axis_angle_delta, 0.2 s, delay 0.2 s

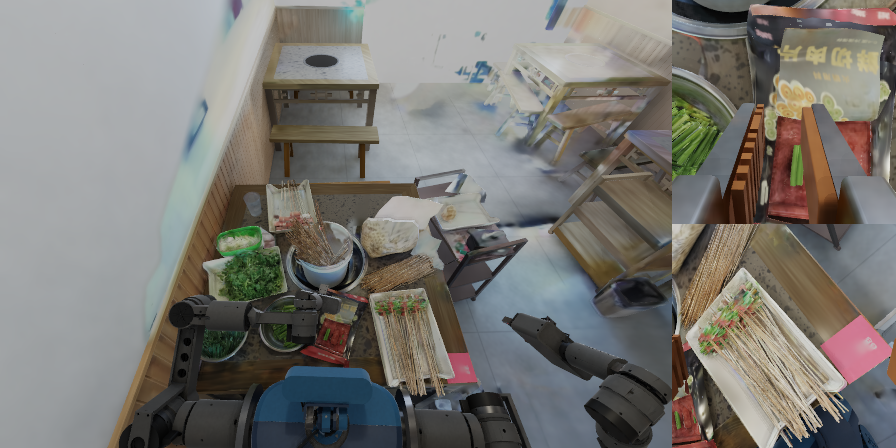R 219 -484 426, 56 3 -83, -51 -77 -37, 68. L 369 34 222, 43 -12 -89, -21 -98 3, 12. Camera -49 -9 1147, 64 1 -77, 4 -100 2

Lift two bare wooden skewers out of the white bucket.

right position: 0.0 0.0 0.0; rotation: 0.46 -0.69 0.56 0.1
left position: 5.4 3.6 7.7; rotation: -0.09 -0.97 0.22 14.7; gripper: 2.0
